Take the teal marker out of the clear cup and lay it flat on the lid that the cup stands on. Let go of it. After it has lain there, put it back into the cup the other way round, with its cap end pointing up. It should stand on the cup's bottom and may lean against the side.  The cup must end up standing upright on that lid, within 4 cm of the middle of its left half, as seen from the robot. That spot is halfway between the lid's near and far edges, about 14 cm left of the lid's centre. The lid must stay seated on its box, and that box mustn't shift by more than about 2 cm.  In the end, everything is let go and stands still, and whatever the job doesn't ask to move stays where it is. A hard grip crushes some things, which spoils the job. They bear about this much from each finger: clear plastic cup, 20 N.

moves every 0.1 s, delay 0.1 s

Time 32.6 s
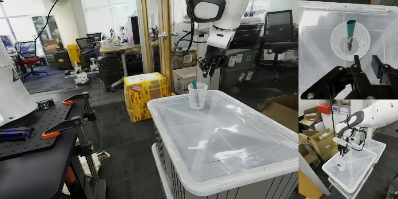C524 R559553420493591540597497524027e458438386

R484496494498498503500
R484498494498499503500
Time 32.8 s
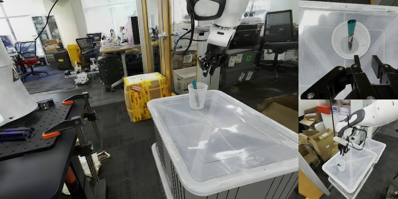C524 R559552419493591540597497524027e458437385

R485497495498499503500
R486496495498499503500
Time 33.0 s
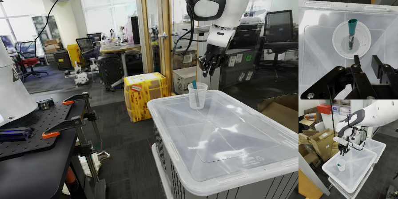C524 R558553419492591540597498524027e457437385

R488495497498499502500
R491496498
